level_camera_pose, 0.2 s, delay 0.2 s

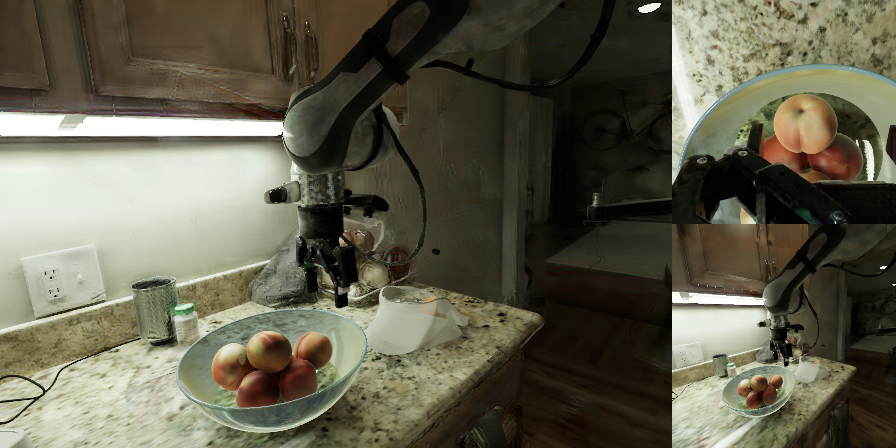R -32 231 583, -1 100 0, 57 1 -82, 88. Camera 380, -1 17 99, 100 7 0
R492558396499600500557501418088

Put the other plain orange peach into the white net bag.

R487558394500600500563500423088
